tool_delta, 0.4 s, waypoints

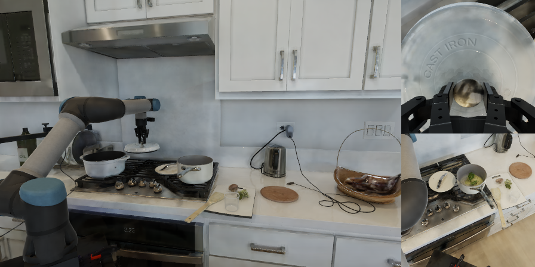R -400 305 1480, 0 100 -2, 76 -1 -65, 36. Camera 512, 0 17 99, 100 1 0

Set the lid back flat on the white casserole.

R501500477501502500464
